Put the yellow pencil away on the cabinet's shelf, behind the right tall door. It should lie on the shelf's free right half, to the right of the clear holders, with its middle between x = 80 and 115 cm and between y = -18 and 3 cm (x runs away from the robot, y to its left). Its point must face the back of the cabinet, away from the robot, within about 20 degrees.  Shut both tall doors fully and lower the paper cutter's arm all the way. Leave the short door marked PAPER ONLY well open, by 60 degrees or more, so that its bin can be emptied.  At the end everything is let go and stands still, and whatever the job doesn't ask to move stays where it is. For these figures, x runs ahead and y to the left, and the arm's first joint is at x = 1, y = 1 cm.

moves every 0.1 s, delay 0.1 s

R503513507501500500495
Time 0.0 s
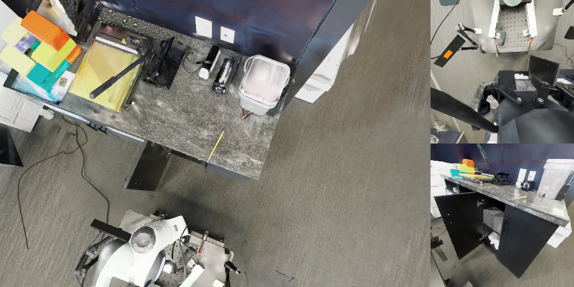C579 R465788221511599495409512539085e420707112

R505526515503499500495
R508537522504499500495
R507534518
R508535519502499501495
R509535522503499501495
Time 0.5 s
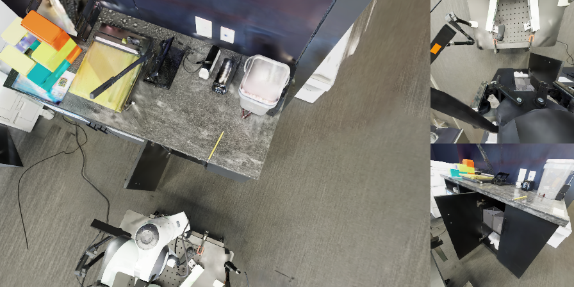C579 R467797226511599499408511538080e421706115

R510538525504499501500
R509531519
R509533519502499501495
R509534521503499501495
R510538524504499501500
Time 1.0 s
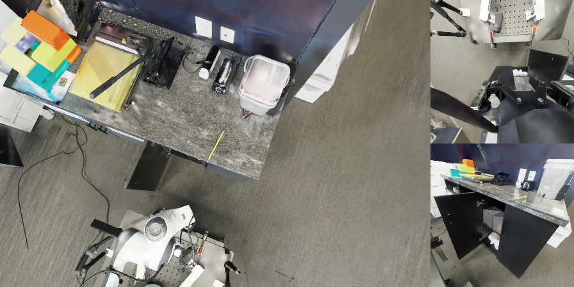C579 R469811234510599504408508538070e426705125

R509532519503499501500
R509534520503499501495
R510535522503498500495
R511539524504498500500
R510532519502498500500
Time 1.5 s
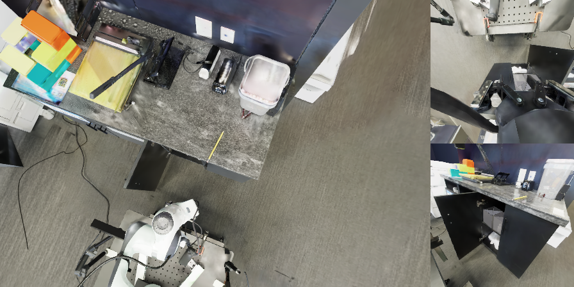C579 R472824242510599509408505538065e431704136

R511534519502498500495
R512535521503498500495
R514537526504498500495
R513530522503498500500
R513533523503498500495
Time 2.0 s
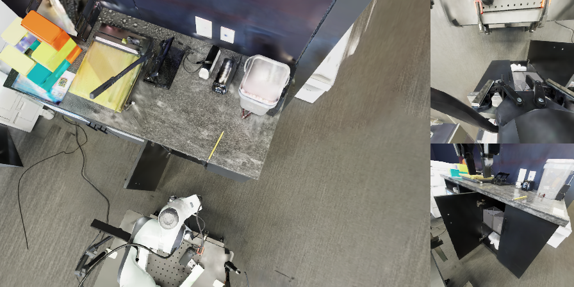C579 R473835247509599513407503537060e435706147

R514535526503498500495
R514538529504497500500
R513531524503498500500
R513534525503498500500
R513535527504498499500
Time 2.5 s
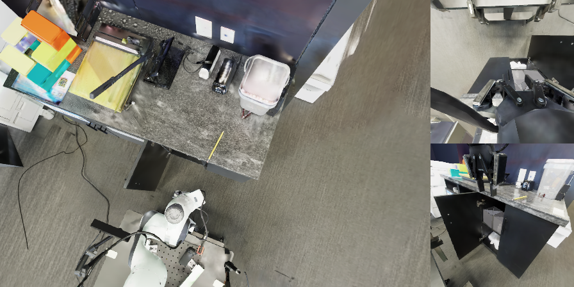C579 R476848255509598517407502536055e441710160

R514538530505498499500
R512531525504498499500
R512534526505498499500
R513535529506498498500
R513538531506498498500
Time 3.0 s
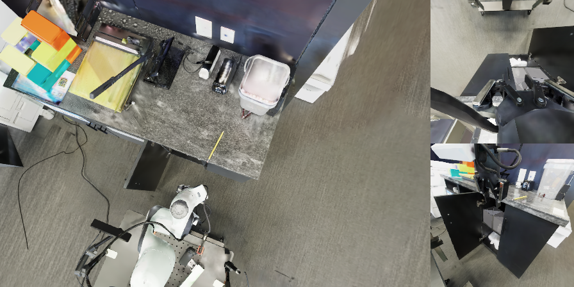C579 R479861263509597524407500536055e447718173

R512531525505498498500
R511533527505498497500
R511534530506498497500
R511537533507498496500
R509531528506498497500
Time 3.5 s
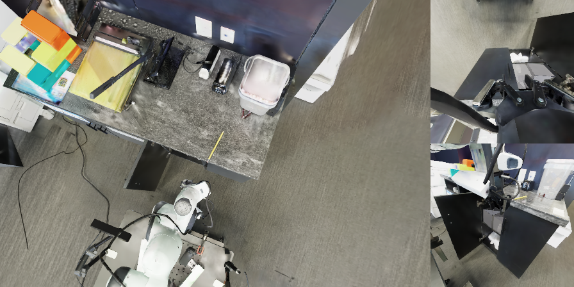C579 R482873271511594531407499536055e451728184

R509534529506498497500
R509535531507498496500
R511537534508499496500
R508530529506499497500
R508532529505499497500
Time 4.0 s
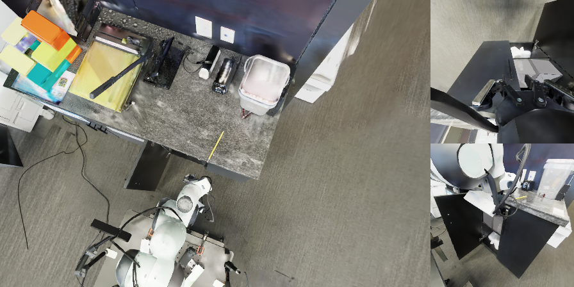C579 R485884279514592537406500535055e454739193

R509530529504499498500
R510527529504500498500
R508522525504500498500
R507519522503500499500
R506516519
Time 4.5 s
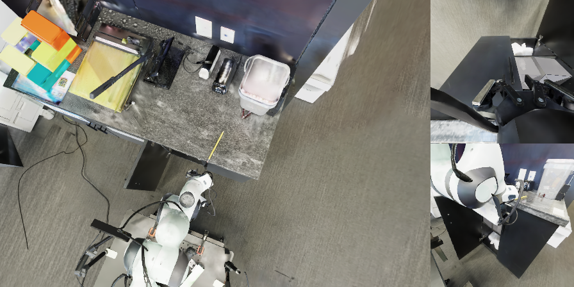C579 R487894286515590541406500534055e456751200

R506513517
R505511516
R504510514
R504510512
R503510511
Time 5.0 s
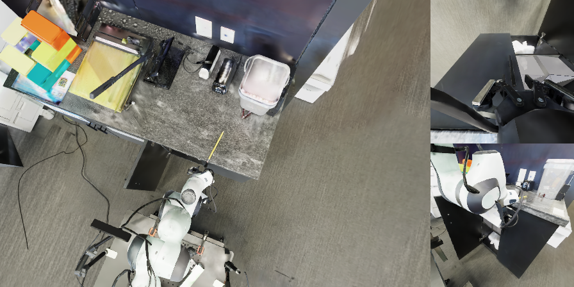C579 R489899291515589542406500534055e456757203

R503510511
R503508509
R502506507
R502504506
R501502505500500500460
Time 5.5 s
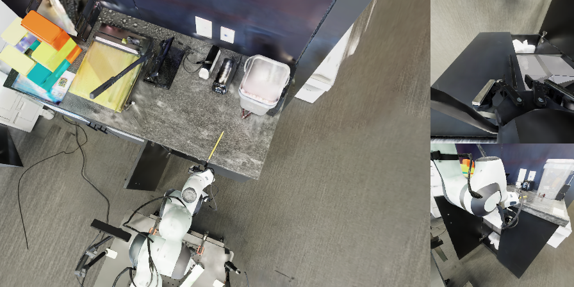C579 R489901292516589543406500534055e457760204

R501502504500500500460
R501501503500500500460
R500502502500500500461
R500501501500500500475
R499501500500500500487
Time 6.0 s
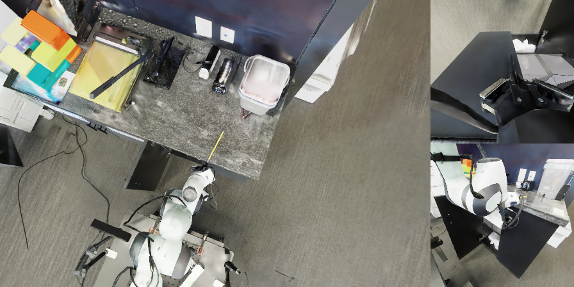C579 R490901293516589543406500534013e457761204

R498501501500500500488
R498501501500500500488
R498501501500500500488
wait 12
R497501491498499501490
R495501482497498501490
R494501467495496502490
R493501452492494503490
R493501445491494503490
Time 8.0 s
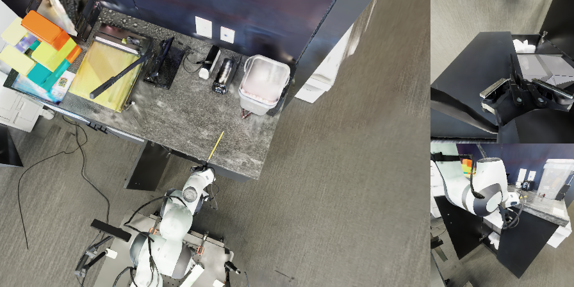C579 R490901292515590542405501532012e458759203

R495501435490494504490
R498501428489494504490
R501501423488493504490
R503501433489495503490
R507501432488495503490
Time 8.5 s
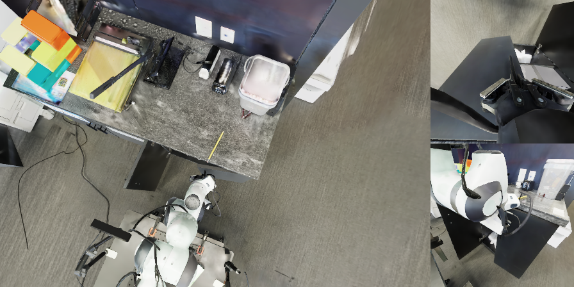C579 R488901279510592537403500525012e463754198

R511501431488495502490
R514501431488495502490
R519501428488495502490
R523501426487494502490
R522501437489496502490
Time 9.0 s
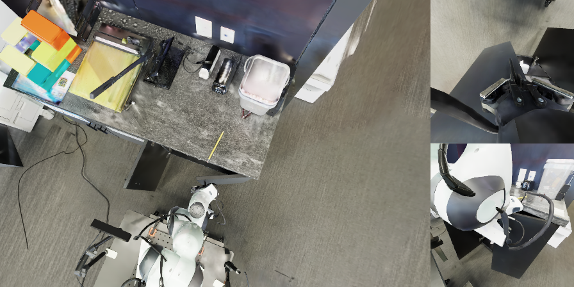C579 R490901264505596529402500518012e469748192

R522501445491497502490
R521501453493497501490
R518501465494498500490
R515501473496499500490
R512501479497500500524
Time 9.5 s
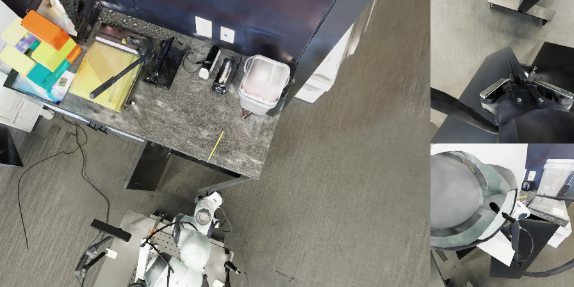C579 R494901251503598522401500513012e474745186

R510501483497500500524
R510501483497500500524
R508500488499500500515
R501498494
R496497499
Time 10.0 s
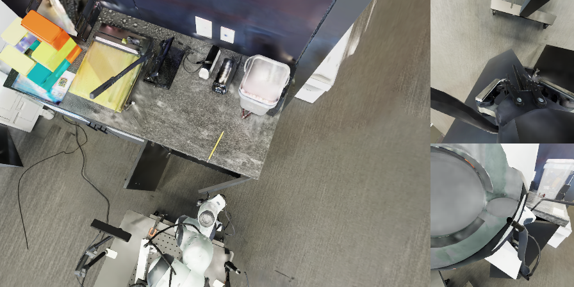C579 R498902247503598519401500515036e476744184

R492497501
R492497501
R494497501
R498497500
R500497500
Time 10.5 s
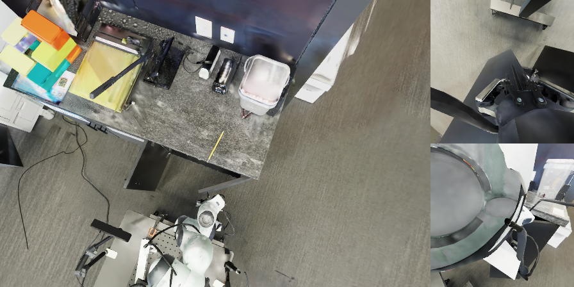C579 R497902247502598519401500514036e476744184

R501497500
R502474495498503500500
R502451491497506500500
R502429491494509501495
R500415492492512502495
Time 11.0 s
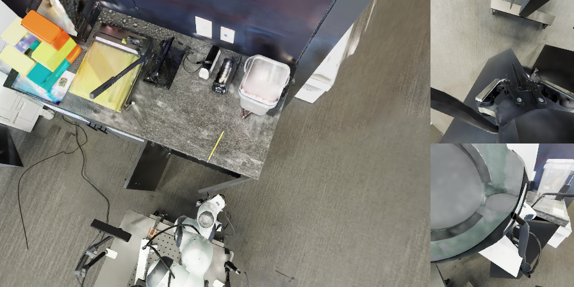C579 R497897247503598519401500515036e474740181

R497412496491514502491
R495414500491514502495
R490438513493513502486
R487461527495511502490
R488482533497510502490
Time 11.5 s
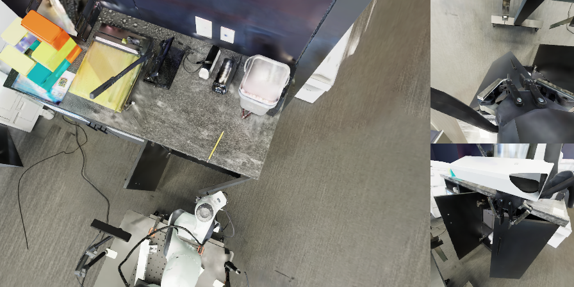C579 R497867248504599510404501527022e462721169

R488498543498509503489
R489505550498508503490
R490509556498508503491
R494512548499507502500
R496520547499508502494
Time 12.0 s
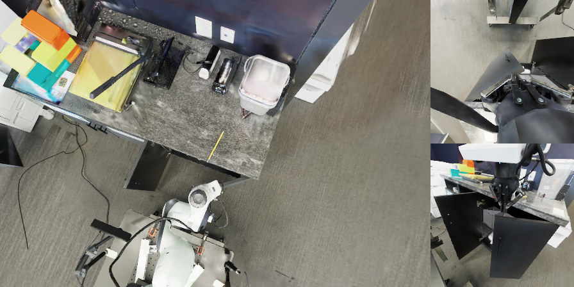C579 R491862262504600508406501533007e459722173

R497527546498509502494
R502539532498510502494
R505549519498510501500
R507542511498508501500
R512531500499507500500
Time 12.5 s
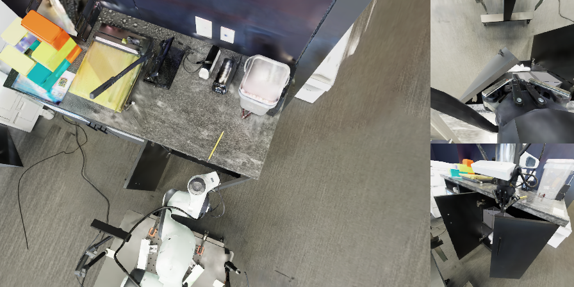C579 R489870269502600506408500540001e461728180

R515518493499506500500
R517508486499506499500
R517505480499506500500
R522504471499507500500
R527502463499508500500
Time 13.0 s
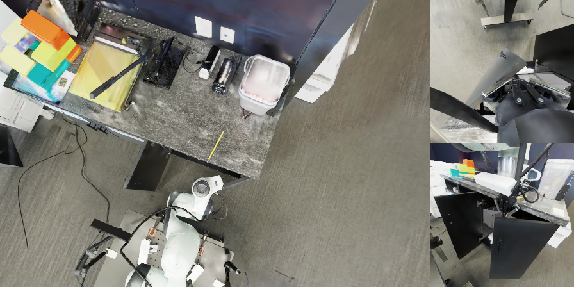C579 R493877264502600504410500545001e464731181

R526499464499508500500
R528497463499508500500
R530496463499508500500
R528496468500507500500
R532496470500507500500
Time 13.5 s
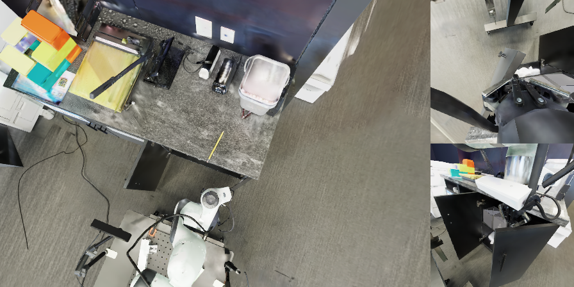C579 R503877252502600503414501552001e467729177

R536497471500507501500
R535497476500506501500
R539497477500507500500
R541498477500507500500
R539497481500507500500
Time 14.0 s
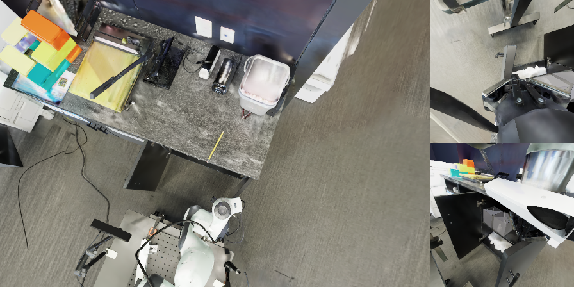C579 R515877241502600502418501558001e470728172

R526481490501505500514
R513465500501503500508
R502451507500502501516
R494441508500501501505
R493454506500501501508
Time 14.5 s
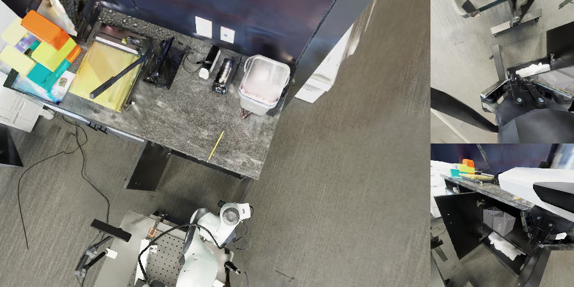C579 R522870238503600503421501561013e470725168

R494472503
R495489499
R497500499
R498503500500502502500
R499501502
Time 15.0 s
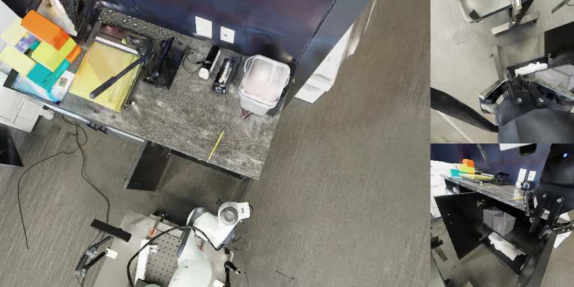C579 R520860238504600503421501561018e464720164

R501501503
R501500503
R501500502
R502500502
R502500503
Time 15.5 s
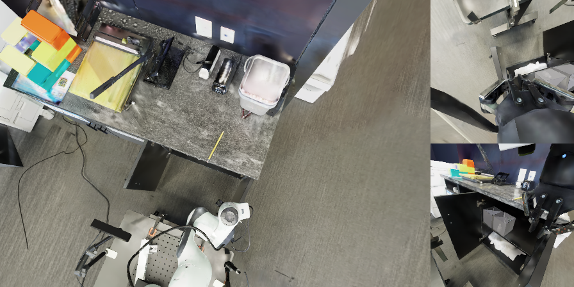C579 R520860238503600503421500562018e464720164

R502500503
R501501502
R501502502
R500502501
R500502501
R500502501
R500502501
R500502501
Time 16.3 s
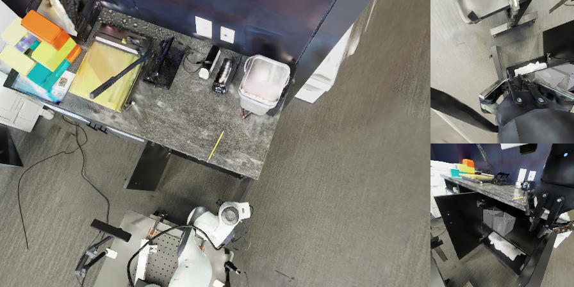C579 R520860239502600503421500562018e465720165

hold
hold
hold
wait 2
R495492512503499498506
R490484524506497496506
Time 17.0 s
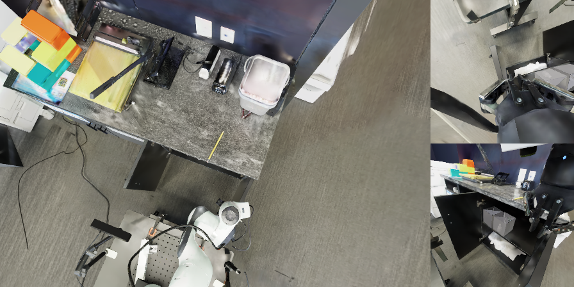C579 R520860239502600503421500562018e465720165

R486478535509496494506
R482474539511496492507
R480471538511497492507
R479469535511498491506
R477471533511498491500
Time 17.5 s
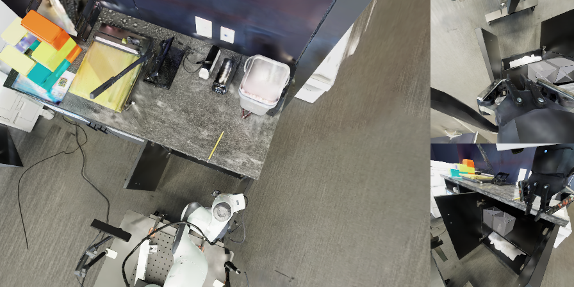C579 R516855254508599515418498557030e463720166

R475474532511498491500
R475478530511498491500
R475484530511497490500
R476488530511497490500
R476492531510497490500
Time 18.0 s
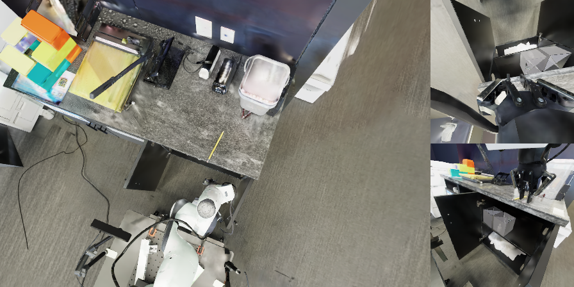C579 R508848272517593532415497553030e457720170

R475496533511497491500
R474500537511497491500
R473504539511496492500
R476507540511496492500
R480508540510496493500
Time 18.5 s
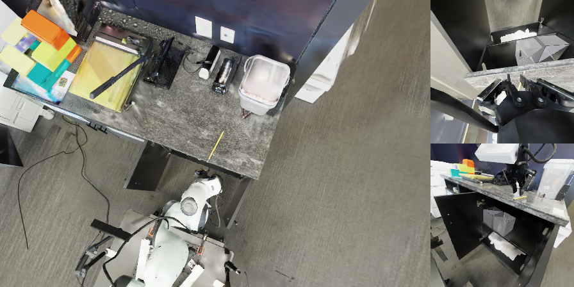C579 R498847285524586545413499549030e450722178

R485508536509497494500
R490506529507498495500
R497507522505499496500
R501507517504499497500
R503507514503500499500
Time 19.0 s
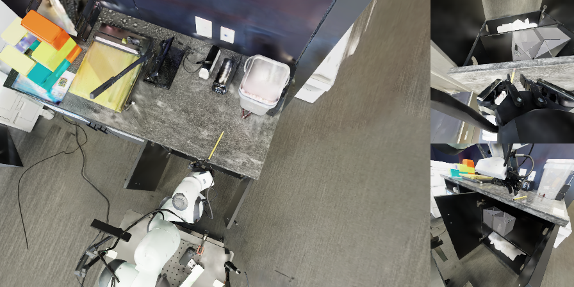C579 R494852294527582551411501546030e444728187

R503506512
R502505511
R502504510503500500500
R501505509503500500500
R501505509503500500500
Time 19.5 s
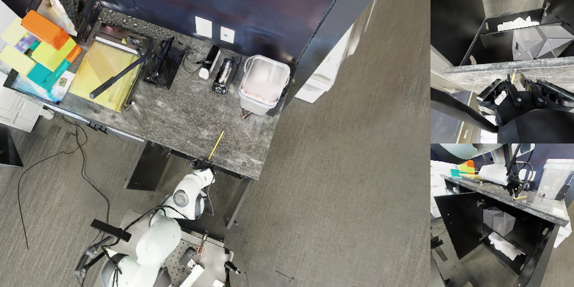C579 R495855297528582551411502546030e444732190

R500503508503500500500
R499500507503501500500
R499498505503501500500
R499496504503501500500
R499495503
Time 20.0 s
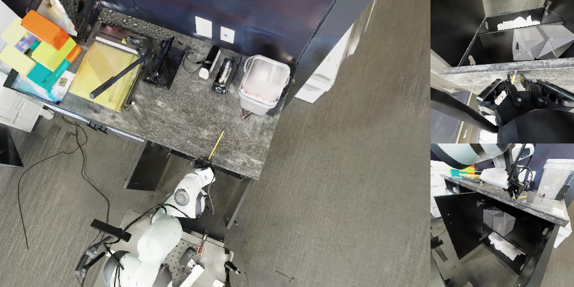C579 R496857298528581551411502546030e445734192

R499495503
R498497502
R497499501
R497500500
hold
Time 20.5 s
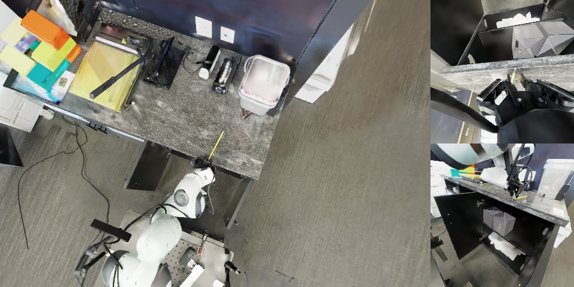C579 R496855299528580553411500547030e444734192

hold
hold
hold
hold
hold
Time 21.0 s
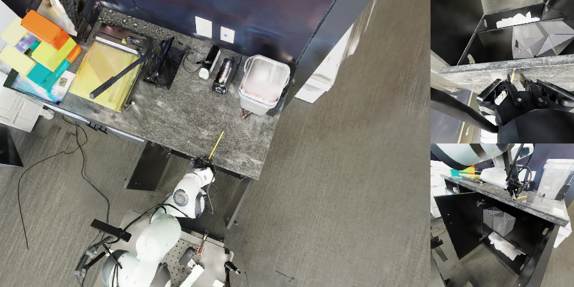C579 R496856299529580553412501547030e444734193

hold
R500505500
R500509501
R500511502
R500510502
R501509504
R502508505
R502508506
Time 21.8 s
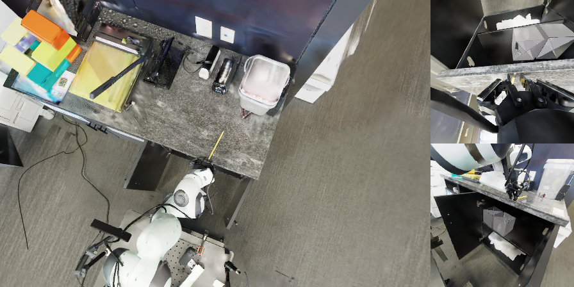C579 R495859298528580553411501546030e444736194

R503509508
R503507508
R503507507
R503507505
R503507504499500501470
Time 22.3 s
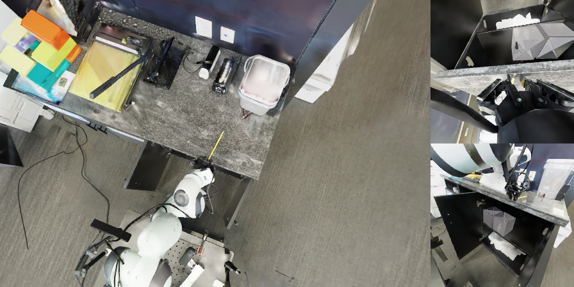C579 R495860299528580553411500546030e444737195

R502507504499500501470
R502508503499500501471
R500508502499500501486
R498507501499500501494
R498507501499500501494
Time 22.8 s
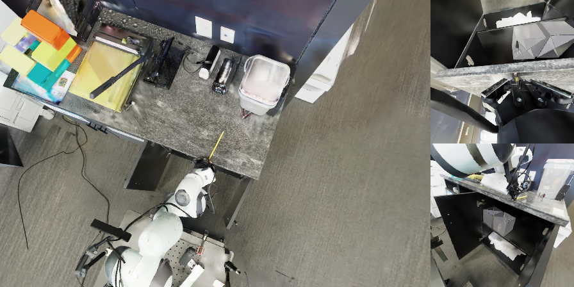C579 R496859300528579554411500546007e444737195

R498507501499500501494
R498507501
R498507501
R498507501
R498507501
R498507500
R498507500
R498507500
R498507500
R498507500
R498507500
R498507500
R498507499
R497489497
R496470495
R491461480496500502494
R486453466495499503494
R482455451493499503494
R479461440493499504494
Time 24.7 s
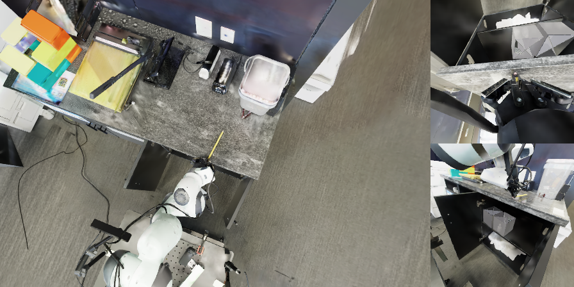C579 R495855299527581552411500546007e445733191

R476469435492498504494
R479477447494498503494
R480479448494497503494
R480480448494497502494
R479479444493497502494
